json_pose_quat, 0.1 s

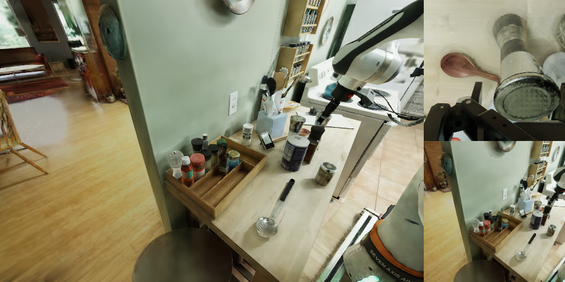R 389 -367 167, 25 4 -97, -21 98 -1, 88. Camera 109 481 535, 67 -49 -57, -59 -81 0
{"arm": {"position": [0.389, -0.367, 0.167], "rotation": [0.126, -0.105, 0.986, 0.009], "gripper": 0.088}}

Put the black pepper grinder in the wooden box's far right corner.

{"arm": {"position": [0.389, -0.366, 0.168], "rotation": [0.130, -0.106, 0.986, 0.011]}}
